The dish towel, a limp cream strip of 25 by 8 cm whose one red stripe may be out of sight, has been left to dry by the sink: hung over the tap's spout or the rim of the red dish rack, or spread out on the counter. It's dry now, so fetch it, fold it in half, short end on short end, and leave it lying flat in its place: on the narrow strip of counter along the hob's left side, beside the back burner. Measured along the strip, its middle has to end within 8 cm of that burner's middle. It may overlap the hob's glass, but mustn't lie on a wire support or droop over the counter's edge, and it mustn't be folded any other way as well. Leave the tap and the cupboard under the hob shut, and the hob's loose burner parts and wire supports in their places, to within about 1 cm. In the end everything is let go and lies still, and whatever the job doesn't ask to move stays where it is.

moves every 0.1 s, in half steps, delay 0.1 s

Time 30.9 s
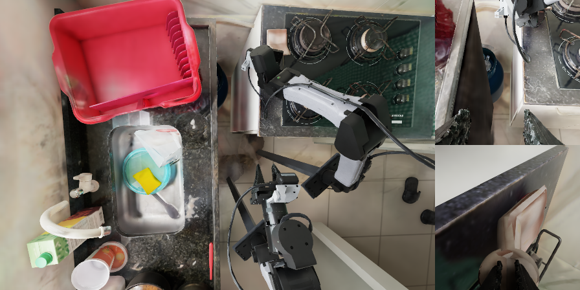C595 R564666331532555577497419559011 L541613228500560580600500500041

R501506487
R501504490
R501504490
R503504492
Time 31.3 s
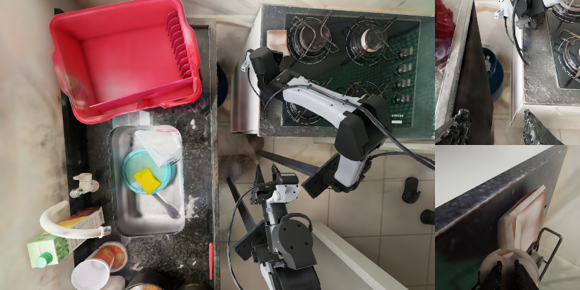C595 R564666331532555577498419559011 L541613228500560580600500500041

R501504490
R503504492
R503504494
R503504497
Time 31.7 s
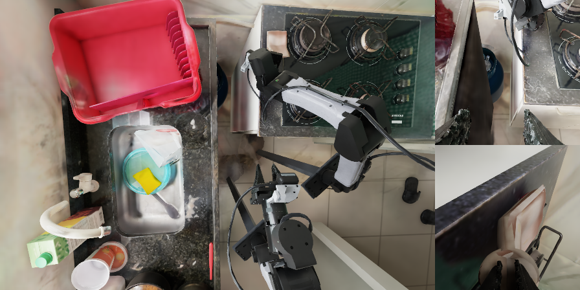C595 R564666330534554577498419558011 L541613228500560580600500500041

R504504499
R503504500
R503504500
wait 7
R501502501500500500514
R501502501500500500505
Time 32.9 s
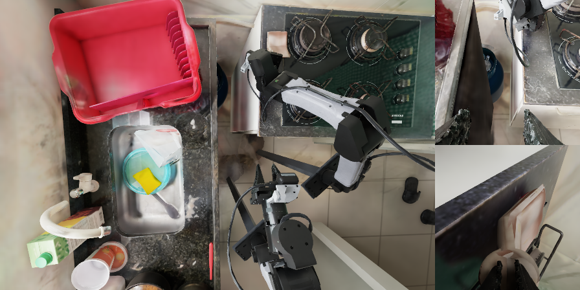C595 R564666329534554577498418558012 L541613228500560580600500500041

R501500501500500500516
R501498501500500500510
R500496500500500500507
R500496500
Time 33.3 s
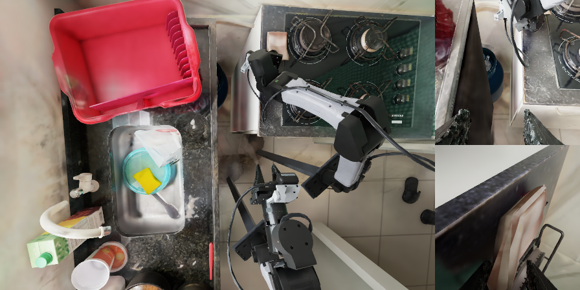C595 R564667329534554577498419558028 L541613228500560580600500500041

R494494489
R489490477
R482484465
R475474460
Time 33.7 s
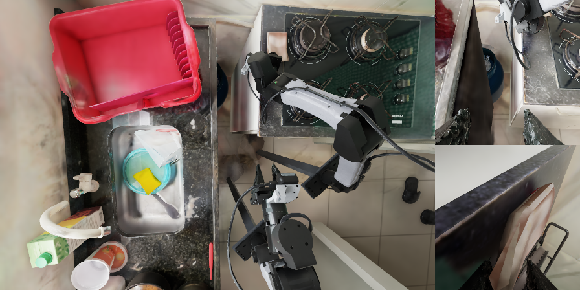C595 R565669326536555575496420560028 L541613228500560580600500500041

R477454458506502514507
R480436458504504524507
R491408458501510547511
R499394456496514569508
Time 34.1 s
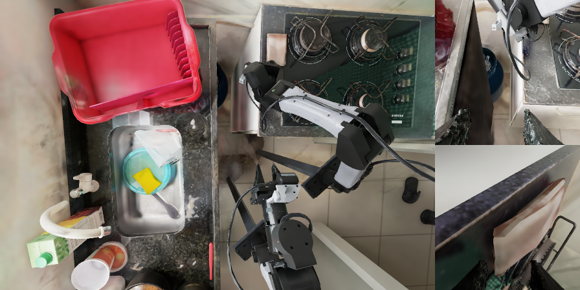C595 R564666318535557574498422562036 L541613228500560580600500500041

R500388452492516585511
R500392452487516595508
R507402450483518596511
R511410449480518596507
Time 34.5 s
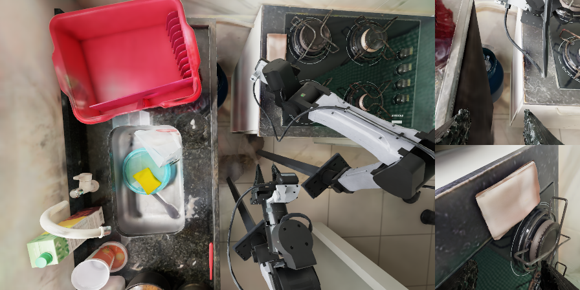C595 R566649309518570569529429564050 L541613228500560580600500500041

R503428455480514582500
R494440460483510571500
R489468475487504547500
R487486484490500530500
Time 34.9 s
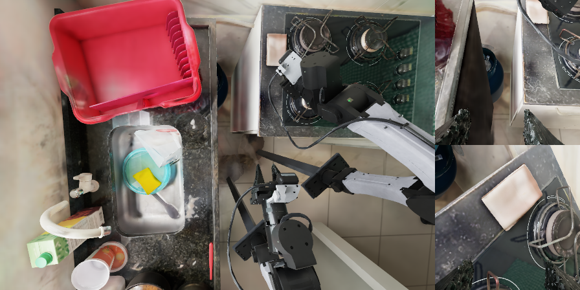C595 R568637303498577564558449563055 L541613228500560580600500500041

R490494493493498518500
R493494496496498513500
R497490500497500511500
R499488501499500510500
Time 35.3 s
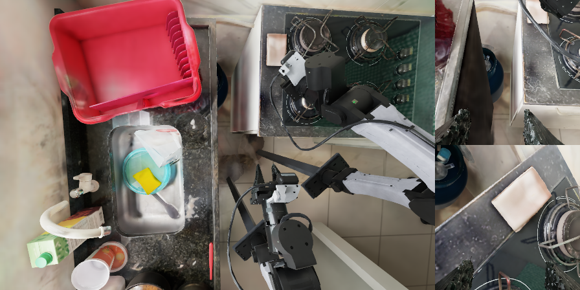C595 R567637302493578562561454565055 L541613228500560580600500500041

R499488501499500507500
R497488500
R497490500
R499492501
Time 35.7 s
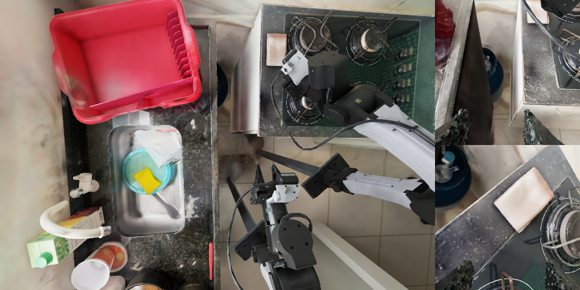C595 R567636301490579561562457565055 L541613228500560580600500500041

R500492503
R500494503
R500496503
R499496504
R499496504
R499496504
R499496504
R497496503
R497496503
R499496501
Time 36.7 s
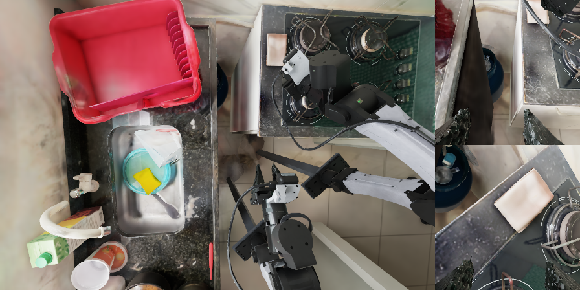C595 R567636301490579561563457565055 L541613228500560580600500500041

hold
hold
hold
hold
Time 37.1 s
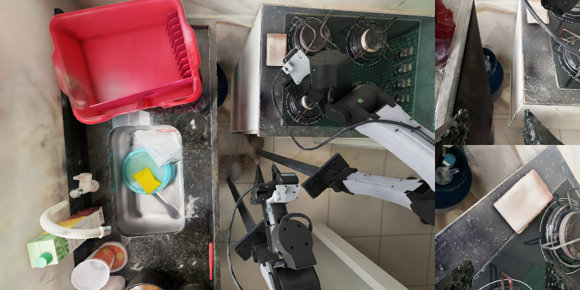C595 R567635301490579561563457565055 L541613228500560580600500500041

hold
hold
hold
hold
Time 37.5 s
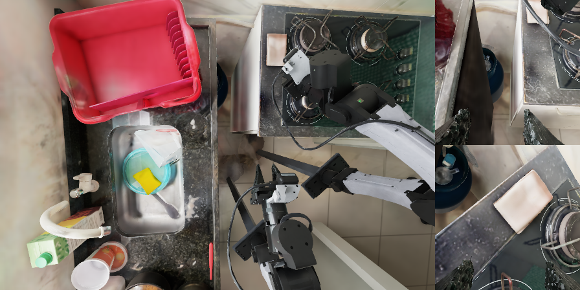C595 R567635301490579561563457565055 L541613228500560580600500500042

hold
hold
hold
hold
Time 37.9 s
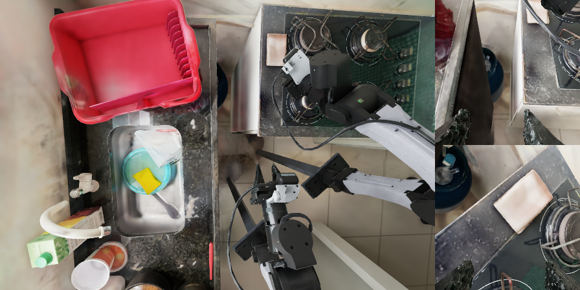C595 R567635301490579561563457565055 L541613228500560580600500500042

done
